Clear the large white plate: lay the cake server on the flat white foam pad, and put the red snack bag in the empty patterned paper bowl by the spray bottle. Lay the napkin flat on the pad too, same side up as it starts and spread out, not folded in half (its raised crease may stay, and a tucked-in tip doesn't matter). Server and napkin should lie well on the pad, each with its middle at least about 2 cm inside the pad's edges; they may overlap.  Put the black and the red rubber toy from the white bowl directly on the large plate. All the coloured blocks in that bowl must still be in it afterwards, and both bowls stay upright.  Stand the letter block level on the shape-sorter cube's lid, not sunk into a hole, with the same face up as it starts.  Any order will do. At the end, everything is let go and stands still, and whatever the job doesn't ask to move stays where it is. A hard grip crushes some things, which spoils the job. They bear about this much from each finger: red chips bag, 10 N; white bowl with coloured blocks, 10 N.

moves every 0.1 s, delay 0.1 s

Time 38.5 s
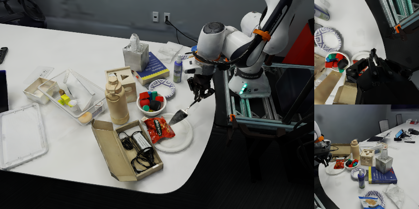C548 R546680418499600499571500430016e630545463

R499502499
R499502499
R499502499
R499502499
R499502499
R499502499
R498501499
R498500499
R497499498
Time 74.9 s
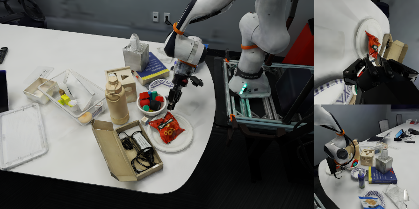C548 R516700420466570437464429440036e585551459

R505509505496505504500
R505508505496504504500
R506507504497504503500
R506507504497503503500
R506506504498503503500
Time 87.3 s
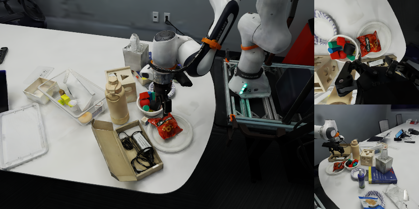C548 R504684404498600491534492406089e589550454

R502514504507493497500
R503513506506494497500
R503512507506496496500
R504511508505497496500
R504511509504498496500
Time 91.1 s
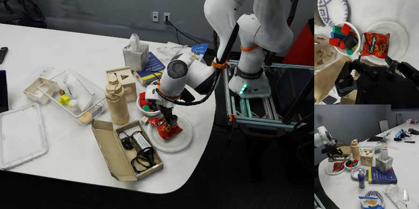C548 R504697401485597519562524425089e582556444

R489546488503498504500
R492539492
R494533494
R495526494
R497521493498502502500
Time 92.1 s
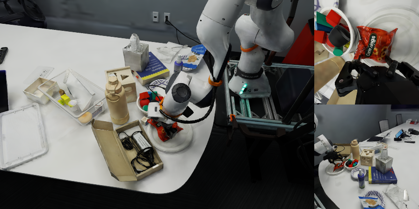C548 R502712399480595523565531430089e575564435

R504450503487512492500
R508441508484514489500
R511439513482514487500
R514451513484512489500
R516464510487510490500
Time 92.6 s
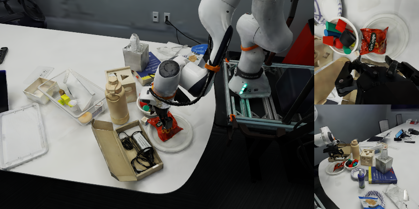C548 R500696400491599510556514418089e579557445

R515479505490507493500
R514488501493505494500
R511495499495503496500
R509498499497502497500
R507500499497501498500
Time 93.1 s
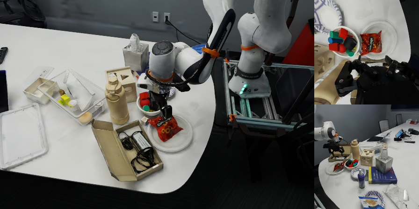C548 R502688403498600502550502413089e584553451

R507500499
R506500499
R505499499
R504499499
R502499500
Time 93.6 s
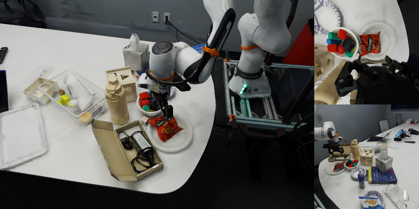C548 R504688402500600500550500413089e584552451

hold
hold
hold
hold
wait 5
R500501501499502500460
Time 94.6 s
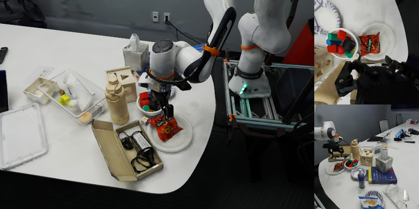C548 R504688403500600499549499413089e585552452

R502501503498504499460
R504500507497507498460
R506500510495510497461
R509498515493514496471
R511497519491518496480
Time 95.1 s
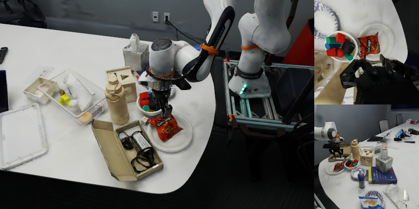C548 R505688404502600495542494410052e585552453

R513496522489520496490
R514496523488522495500
R515497522488522496500
R515497521488522496500
R515499519487522497500
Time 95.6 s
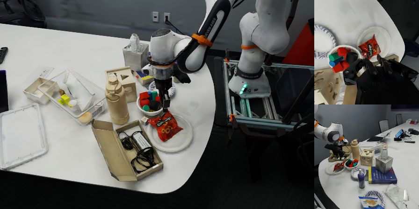C548 R509688412505598479515478404036e589549457

R514500518487522498500
R513503517486521499500
R512504515486521500500
R511506513486521502500
R509508512486521503500
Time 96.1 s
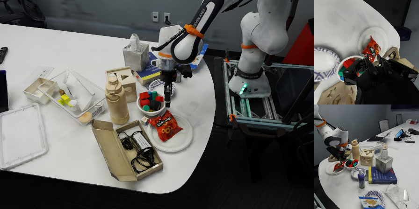C548 R513690419499591459487460409036e592548460

R508509509486519504500
R506510508487518504500
R503510505487516505500
R500511503488515506500
R499512500489513506500
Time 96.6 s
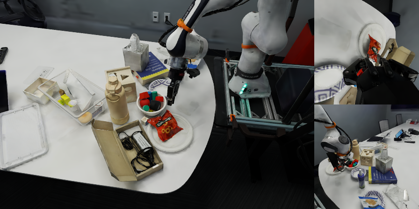C548 R516694424481582447467443424036e593548461

R497513498489512506500
R496514496489510505500
R494514495489509506500
R493513495490508506500
R492512496491507506500
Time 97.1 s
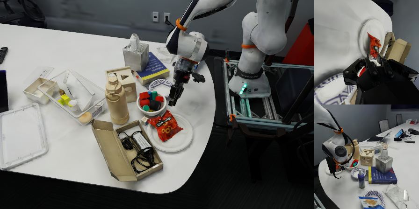C548 R518698425466574442461433437036e589549462

R492511496492506505500
R492510496492506505500
R492509496493505505500
R492508496494504505500
R492507496495503504500
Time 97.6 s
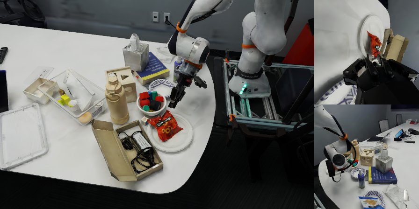C548 R518702425457568440460427446036e585551462

R492506496495503504500
R492505496495503503500
R492505496495503503500
R492504496496502503500
R492503496496501503500
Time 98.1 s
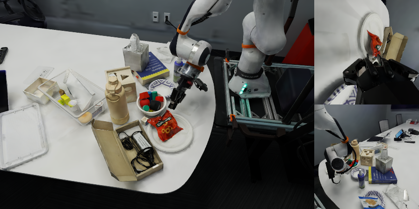C548 R517704425453565440460424449036e582552462

R493502496497500502500
R493501497497500502500
R493501497497500501500
R493500497497500501500
R494501497
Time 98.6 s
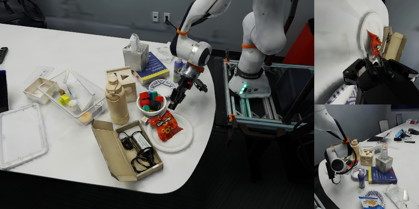C548 R517704424451563440460423451036e581552462

R495502498
R496502498
R497501499
hold
hold
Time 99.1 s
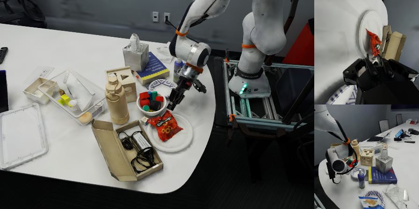C548 R515704424451562439461421452036e579553463

hold
hold
hold
R498502496
R494505491
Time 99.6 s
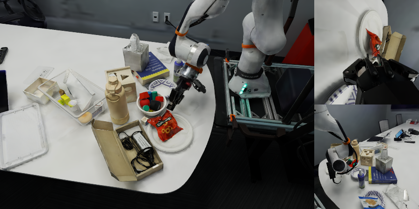C548 R515704424451562438461421452036e579553462

R491507487
R489510483
R490511482499501500500
R490511482
R492507486498502502500
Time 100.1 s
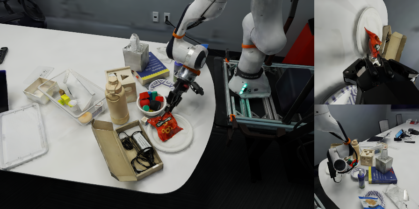C548 R512706421452561438462421452036e576555461

R494503489497501503500
R496500493497501503500
R496499495497502503500
R496498498498502503500
R496497499498502504500
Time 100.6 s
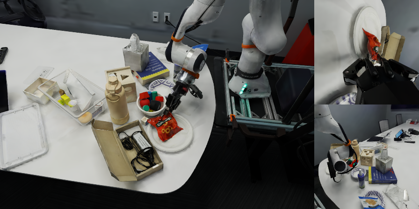C548 R511707417451558435463419455036e573557461

R496498501499502503500
R497499502499502502500
R498499502
hold
hold
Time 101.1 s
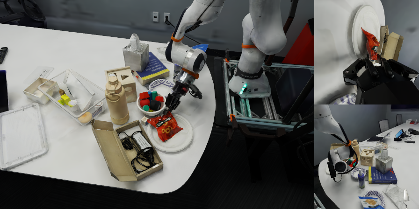C548 R510706417450556434464417456036e573557461

hold
hold
hold
R502500500
R502500499
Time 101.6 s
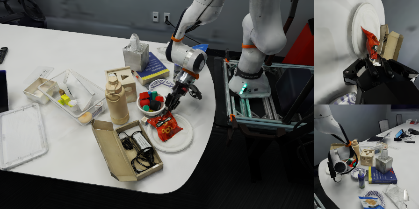C548 R510706417448556435465417457036e572557461

hold
hold
hold
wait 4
R500499500500500500480
R500499500500500500480
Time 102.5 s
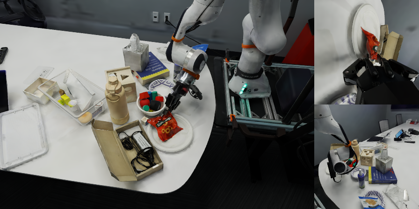C548 R510706417448556435465417457035e572557461

R500499500500500500483
R500499500500500500493
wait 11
R500495500
R500490500
R500480500
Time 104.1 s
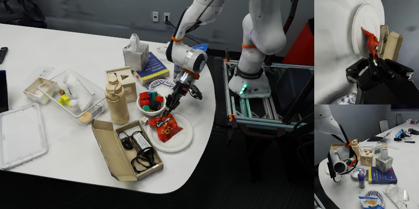C548 R510706417448556435465417457017e573557461

R501473501
R502462501
R503453501
R504452500
R505454500
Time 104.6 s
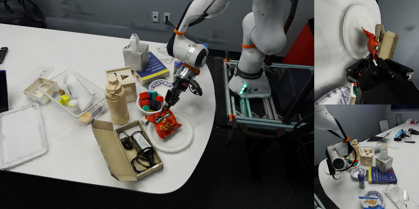C548 R509697417447555435466416457017e581552462

R506464500
R507474500
R507485499
R506493499
R505498498
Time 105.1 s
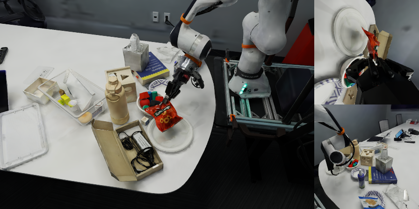C548 R509685418446554435467416457017e594547463

R505500498500499497500
R504500498
R503500498
R502499497
R501499497
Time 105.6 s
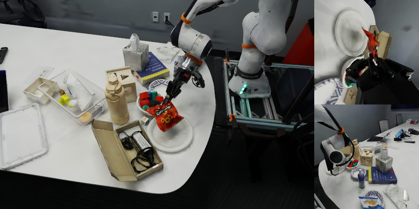C548 R510685418447555435465417457017e595547463

R500499498
hold
hold
hold
hold
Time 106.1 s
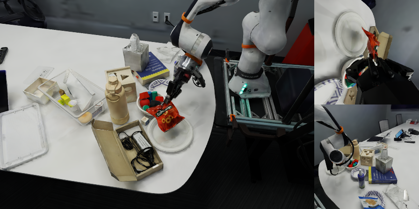C548 R510685417448556435465417457017e596546463

R500497504
R500493507
R502485513499499500500
R503478519499499499500
R505469528498498499500
R508462534498498499500
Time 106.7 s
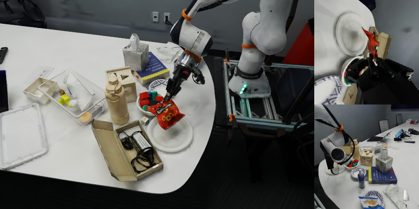C548 R510682419451557434464418456017e600546464

R511454542497497499500
R514448546496497499500
R516444548494497499500
R517443548494496499500
R518445548493496498500
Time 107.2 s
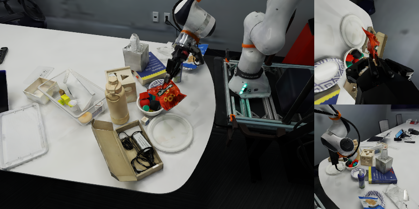C548 R511666436456558431464418455017e618544469

R518447549493495497500
R516453552493495497500
R513458555494495497500
R505476559494494496500
R499492561494494496500
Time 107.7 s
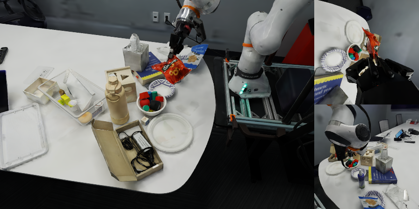C548 R516648456462555426464417456017e632545471

R491520556494493495500
R485543550494492494500
R480562539494491495500
R479572531495490495500
R478573524495491496500
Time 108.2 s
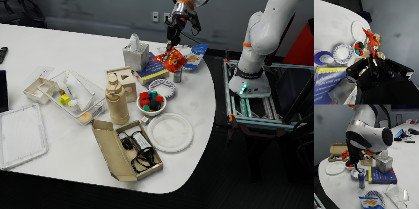C548 R514653474468554422462418458017e616544476

R477569519494492498500
R478561516493493500500
R480556515493494500500
R482551513494496501500
R484547510494497502500
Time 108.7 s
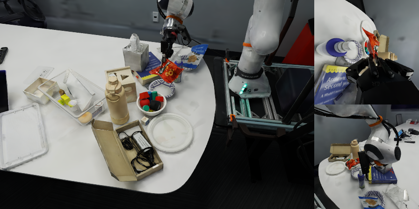C548 R509675480479554419460419456017e586551482

R487543507494498503500
R490539505495498503500
R492535504495499503500
R493532503495500504500
R494528502495500504500
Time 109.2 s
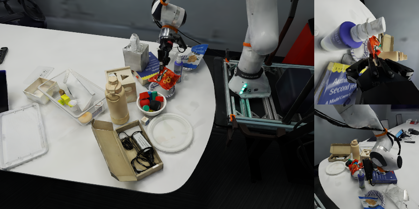C548 R506690482482554418460420456017e572559486

R495526501495500504500
R495524501495500504500
R495521501496501504500
R496519501496501504500
R496517501496501504500
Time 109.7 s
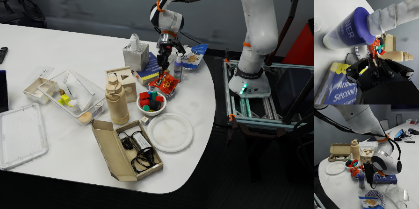C548 R506697483483553417460419456017e566564488

R496515501496501504500
R496514501496501504500
R497512500496501504500
R497509500496501504500
R497507500497501505500
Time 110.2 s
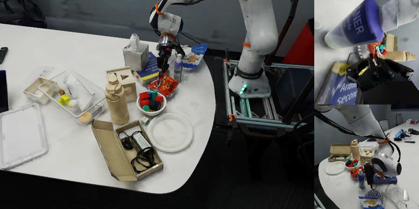C548 R506701483483553417460419457017e564567489

R497505501497502505500
R497505501497502505500
R497505501497502504500
R499505500497501503500
R500503499497500502500
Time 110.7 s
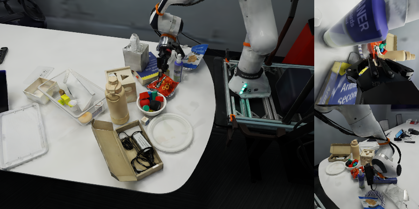C548 R505702483481552417461418458017e563567490

hold
hold
R498498500
R499498500
hold
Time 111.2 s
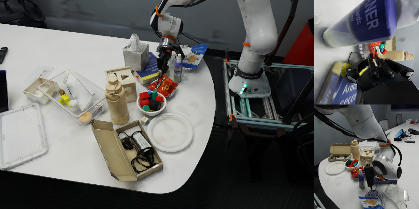C548 R505702483480549415463416460017e562569491

hold
hold
hold
R501500500500500499516
R501500500500500499516
R501500500500500499513
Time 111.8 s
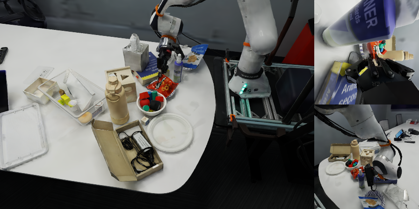C548 R504702483480549415463416460024e562569491

hold
hold
hold
hold
hold
hold
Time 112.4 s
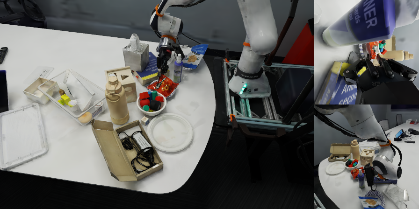C548 R504702483480549415463416460033e562569491

hold
hold
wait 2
R502497504
R503495508
R504490516
